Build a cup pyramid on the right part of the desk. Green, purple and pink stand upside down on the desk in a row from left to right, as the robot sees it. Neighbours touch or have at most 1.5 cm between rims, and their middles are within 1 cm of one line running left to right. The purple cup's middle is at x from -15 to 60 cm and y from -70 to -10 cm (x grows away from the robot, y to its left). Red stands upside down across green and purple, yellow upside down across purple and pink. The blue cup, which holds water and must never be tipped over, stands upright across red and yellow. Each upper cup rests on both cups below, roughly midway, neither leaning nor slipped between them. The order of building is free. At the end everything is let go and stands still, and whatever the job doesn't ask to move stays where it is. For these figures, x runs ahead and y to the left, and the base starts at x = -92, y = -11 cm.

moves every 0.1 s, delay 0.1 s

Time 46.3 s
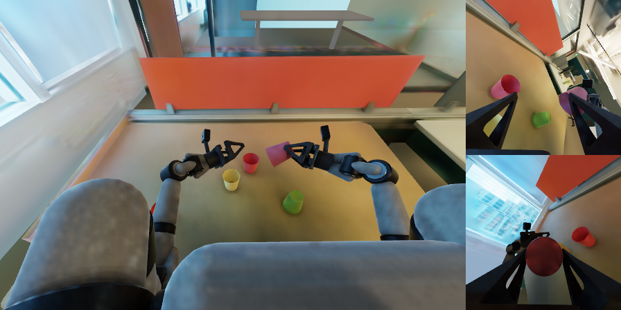C546 R548611360417514553543577547060e587608252 L507624374581513558542419460088e459610262

R533503481504495480500 L504517507503502520500
R533506482504495480500 L504516507503502520500
R533508482504495480500 L503516508503503520500
R520505489502496487500 L500508506502502513500
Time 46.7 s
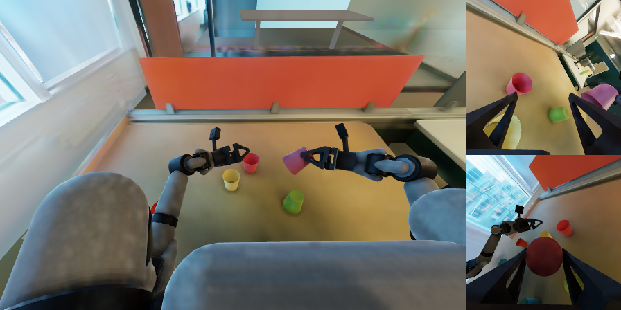C546 R562612354420533550559559555060e600600247 L510630376577532556560433456088e456608266

R517512489501497489500 L499507506502501512500
R520519488502496487500 L500511506502501515500
R522520488502496487500 L502511505502502513500
R519522489502496488500 L500508506503501512500
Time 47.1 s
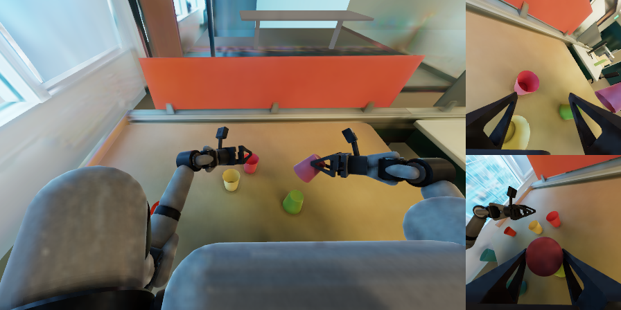C546 R570618350425545548566546559060e606595242 L512634378572543554569445453088e455605270

R520526489502496488500 L499510506503501514500
R522531487501497487500 L501511505502502514500
R519533489502497486500 L500510507502502515500
R516535491502496485500 L500510508503502516500
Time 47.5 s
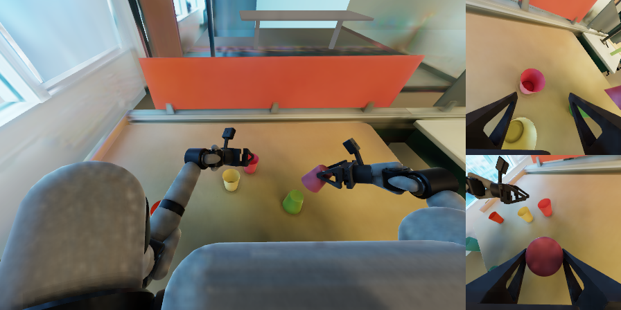C546 R578628346432556548570531564060e609592237 L513639379565553554576458450088e455603274

R512529493502496487500 L501508506503501513500
R508530495502497487500 L502508506502501513500
R505530498502497486500 L503509506502502513500
R503528498501497488500 L504506507502502512500
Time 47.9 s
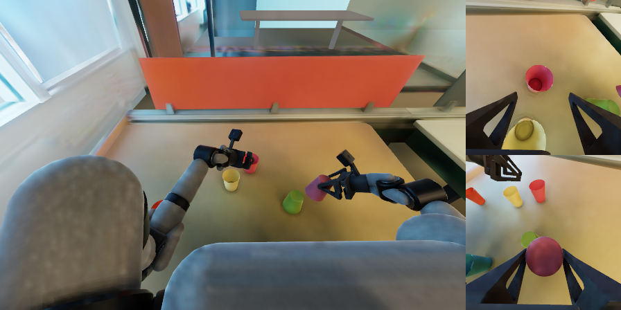C546 R582640344441566547571515568060e611590234 L514644381556563554581474447088e456601278

R504514500501498492500 L500501506502501508500
R504511501501499494500 L500501504502501507500
R503512501502498494500 L499503504502501509500
R503513500501498494500 L500504503501501509500
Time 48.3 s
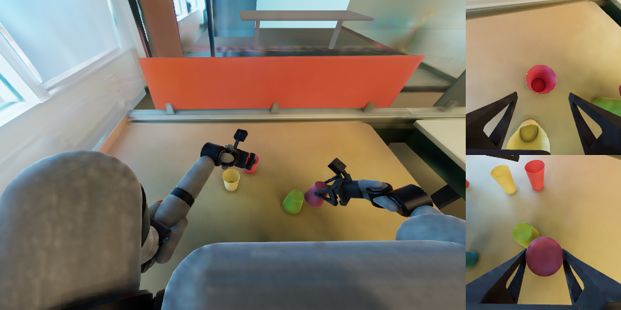C546 R582648343447571547571507570060e611589235 L515646382550568554582484445088e457599281

R504510501501499495500 L501501504502501507500
R503506502501499495500 L500500504502501506500
R503505502501499496500 L499501503501500506500
R503505502 L499500503501500506500
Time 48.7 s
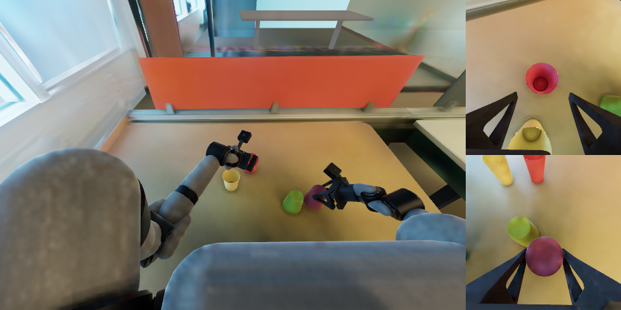C546 R582652343450573547570503571060e611589235 L516648383545571554582490444088e458598283

R503506502 L500499503502501507500
R503506502 L499500503502501508500
R503502502e503495503 L498499503501501505500
R503499502 L498498503
